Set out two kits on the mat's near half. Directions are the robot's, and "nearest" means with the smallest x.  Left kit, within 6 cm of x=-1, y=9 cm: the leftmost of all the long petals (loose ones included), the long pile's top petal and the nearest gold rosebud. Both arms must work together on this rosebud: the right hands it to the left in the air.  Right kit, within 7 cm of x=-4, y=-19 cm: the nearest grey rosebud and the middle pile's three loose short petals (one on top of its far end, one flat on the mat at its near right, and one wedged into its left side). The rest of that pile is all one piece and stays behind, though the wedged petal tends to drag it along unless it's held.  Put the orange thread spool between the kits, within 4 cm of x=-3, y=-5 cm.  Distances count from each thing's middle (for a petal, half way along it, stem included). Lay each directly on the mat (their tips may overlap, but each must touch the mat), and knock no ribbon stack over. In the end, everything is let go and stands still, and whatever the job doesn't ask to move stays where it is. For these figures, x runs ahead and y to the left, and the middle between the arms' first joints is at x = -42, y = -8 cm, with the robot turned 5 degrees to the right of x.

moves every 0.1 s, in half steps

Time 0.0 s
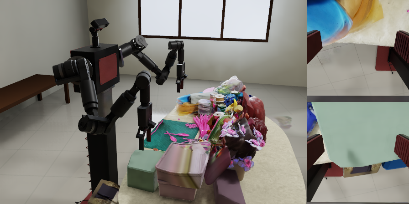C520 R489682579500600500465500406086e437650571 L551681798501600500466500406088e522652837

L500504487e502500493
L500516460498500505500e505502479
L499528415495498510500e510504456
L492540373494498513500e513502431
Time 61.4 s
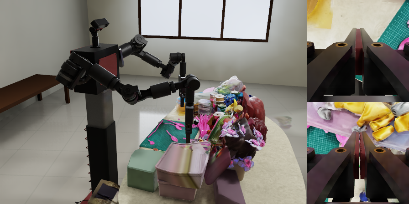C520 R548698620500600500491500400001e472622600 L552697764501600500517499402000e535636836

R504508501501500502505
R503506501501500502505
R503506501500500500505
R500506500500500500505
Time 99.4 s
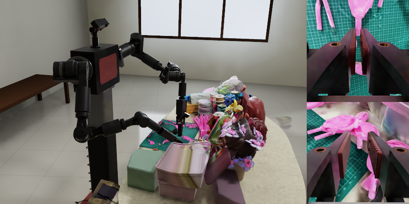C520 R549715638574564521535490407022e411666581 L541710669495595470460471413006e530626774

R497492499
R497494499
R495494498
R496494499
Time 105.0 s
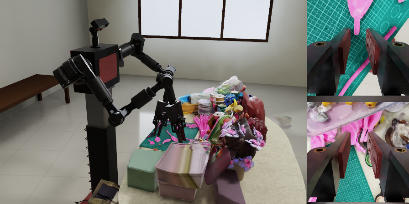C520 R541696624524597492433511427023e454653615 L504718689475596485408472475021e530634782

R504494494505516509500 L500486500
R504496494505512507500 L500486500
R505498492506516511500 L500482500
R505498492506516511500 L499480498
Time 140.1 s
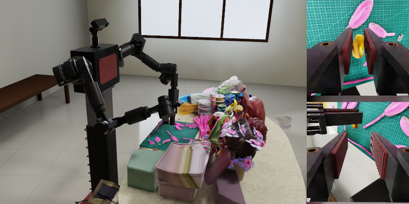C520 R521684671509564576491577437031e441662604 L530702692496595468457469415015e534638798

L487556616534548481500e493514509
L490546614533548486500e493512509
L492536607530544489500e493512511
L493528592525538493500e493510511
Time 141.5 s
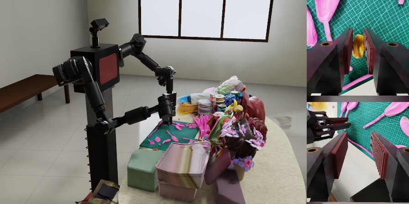C520 R521684671509564576491577437031e441662604 L527715724501600499420500440015e531643802

L498516501
L500520500
L498518501
L498516501
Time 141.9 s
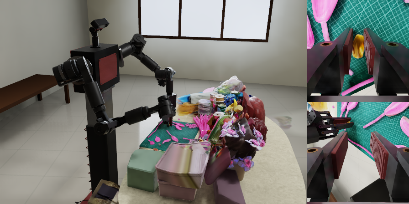C520 R521684671509564576491577437031e441662604 L527719724501600499420500440015e531644803

L500508500500500500517
L500502500500500500517
L499500498500500500513
hold
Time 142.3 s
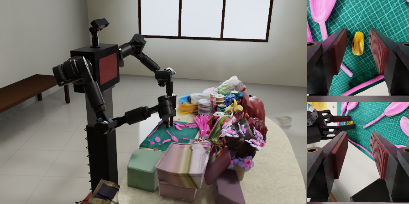C520 R521684671509564576491577437031e441662604 L527720724501600499420500440030e530644803

hold
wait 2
L501488502
L501476502
L501476502
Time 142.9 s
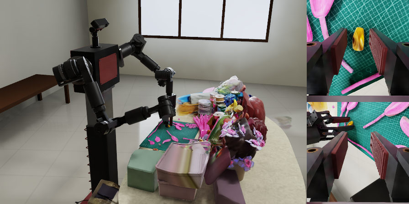C520 R521684671509564576491577437031e441662604 L526718725500600500420500440030e530644803

L502478506
L504476511
L505474513
L505474513
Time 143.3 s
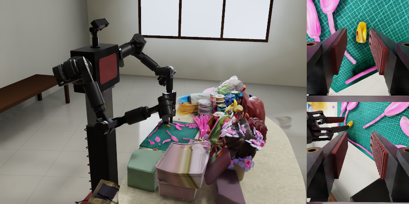C520 R521684671509564576491577437031e441662604 L527713727500600500420500441030e532642804

L503482508
L503484509500500500510
L504480516500500500510
L506478517500500500507
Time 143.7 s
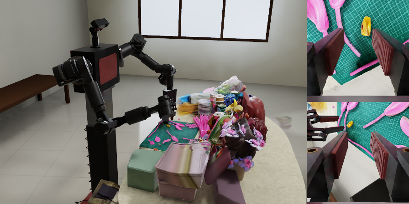C520 R521684671509564576491577437031e441662604 L528710730500600500420500441038e533641805

L506478517
L506478517
L507478519
L504482516
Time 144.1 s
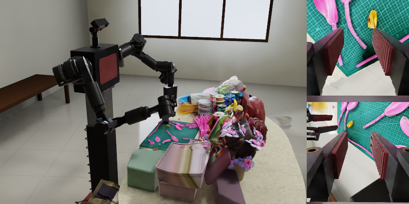C520 R521684671509564576491577437031e441662604 L529705733500600500419500441038e534640808

L503482514
L504480516
L505480515
L505488507
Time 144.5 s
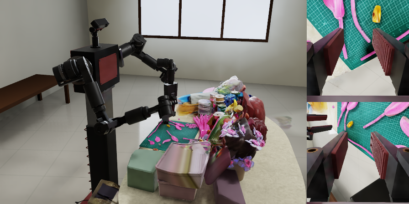C520 R521684671509564576491577437031e441662604 L529702736500600500419500441038e535639810

hold
hold
hold
R506500498499502503500e504498501
R525506497496510506500e513492508
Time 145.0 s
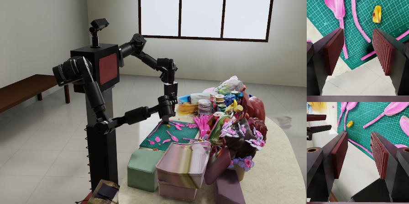C520 R522685671510565576488576436031e442661604 L530701736500600500420500441038e535639810

R550514492493520511500e524486515
R575516490490526514500e537476521
R591520486485532518500e550466527
R601522485484538521500e554458531
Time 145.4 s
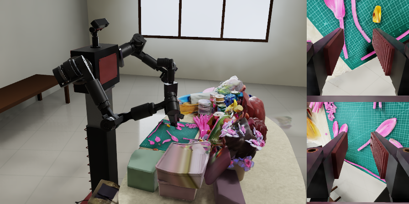C520 R538689667517573566464567435031e450656608 L529701736500600500420500441038e535639810

R604520481482542519500e558452536
R604518475480544520500e557446541
R599514473477544519500e558438543
R593508470476544515500e554434542
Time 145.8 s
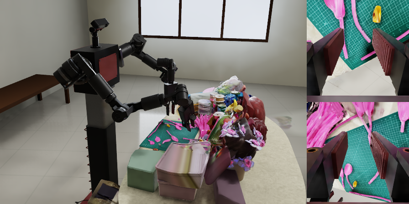C520 R560694660524585546433549445031e462644616 L529701736500600500420500441038e535639810

R584500467474542511500e548434544
R574492464475540507500e542432544
R564484466476536504500e536434540
R555478465477532502500e530436536
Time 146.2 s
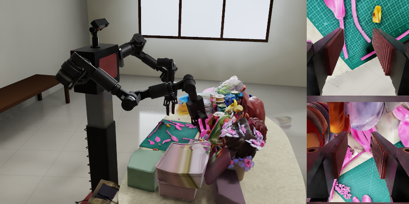C520 R573693653529592525417537459031e470632624 L530701736500600500420500441038e535639810

R546474468478526499500e523444534
R535474474482520496500e517454528
R525478482486514497500e511466519
R514486491491508499500e509476512
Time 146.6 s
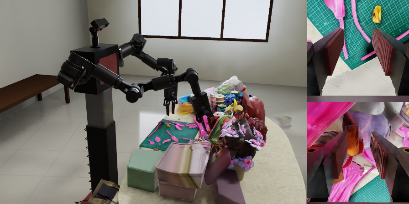C520 R581688647533594506411533469031e474622630 L530701736500600500420500441038e535639810

R506494498e504490505
hold
hold
hold
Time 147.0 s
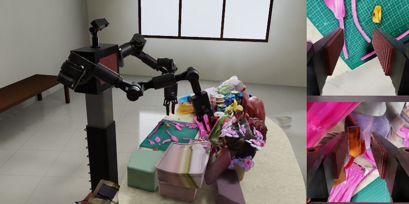C520 R582688647533594505411533469031e475621630 L530701736500600500420500441038e535639810

hold
R501504504501500497496
R505506507
R505508507501498497500
R503508508
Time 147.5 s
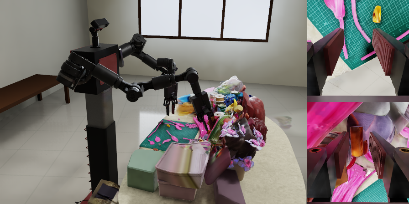C520 R583688648535594505411535469027e474622630 L530701736500600500420500441038e535639810

R504508505499500498500
R504504505
R501504504
R503506503501500497500
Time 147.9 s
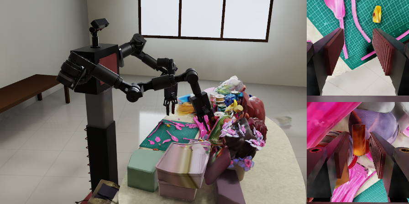C520 R584689649536593506412536468027e474623631 L530701736500600500420500441038e535639810

R503506503
R501506504
R501504504
R501504504
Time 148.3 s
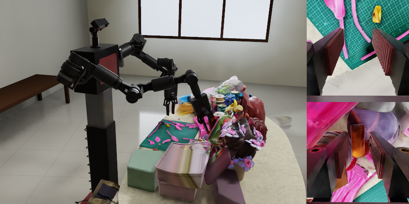C520 R584691649536593506412536469027e473624631 L530701736500600500420500441038e535639810

R503504503499500498500
R503504501
R501504502
R501506502
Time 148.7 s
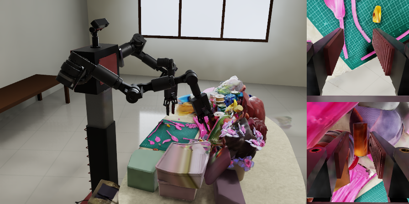C520 R585691650537593506413537468027e473624631 L530701736500600500420500441038e535639810

R503504501
R503504501
R502504499
R500504500
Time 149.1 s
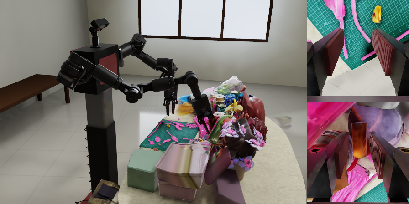C520 R585693650537593506413537469027e473624631 L530701736500600500420500441038e535639810

R501504502
R502504499
hold
hold
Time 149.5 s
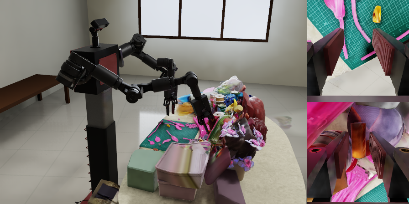C520 R585693650537593506412537469027e473624631 L530701736500600500420500441038e535639810

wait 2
R503504501
R504510501
R504514501
R504514501
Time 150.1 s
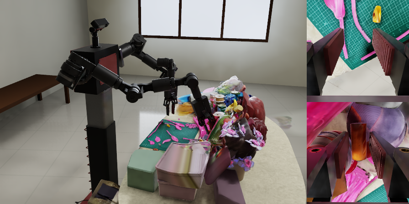C520 R585696650537593506412537469027e473623632 L530701736500600500420500441038e535639810

R504512501
R504512501
R503508501500500500494
R503502501500500500494
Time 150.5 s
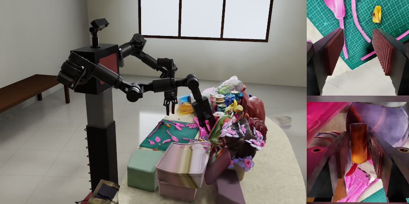C520 R586697650537593506413537469024e474622632 L530701736500600500420500441038e535639810

R500500500500500500488
R500500500500500500488
R500500500500500500489
R500500500500500500494
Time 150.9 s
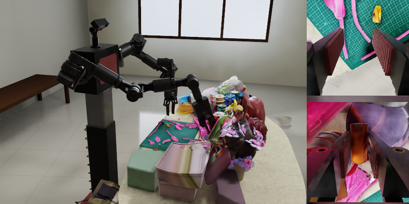C520 R586697650537593506413537469021e474622632 L530701736500600500420500441038e535639810

R500500500500500500494
R490492497500500500494
R483484493500500500504
R485484493
